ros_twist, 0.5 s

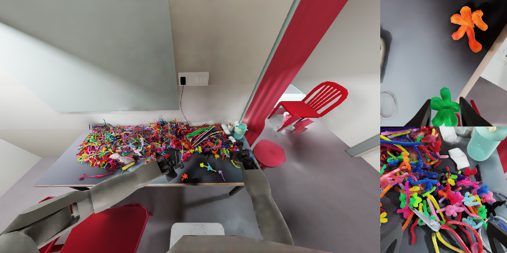R 586 -297 154, 77 -9 -63, 0 -99 14, 89. L 435 192 72, 7 -15 -99, -87 -49 1, 29. Base. Camera 157 61 899, 69 1 -73, 0 -100 -1

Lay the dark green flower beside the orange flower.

right_twist: {linear: {x: 0.000, y: 0.000, z: 0.000}, angular: {x: 0.00, y: 0.00, z: 0.00}}
right_gripper: {position: 0.089}
left_twist: {linear: {x: 0.025, y: -0.278, z: -0.031}, angular: {x: -0.02, y: -0.04, z: -0.64}}
left_gripper: {position: 0.024}
cmd_vel: {linear: {x: 0.000, y: 0.000}, angular: {z: 0.000}}
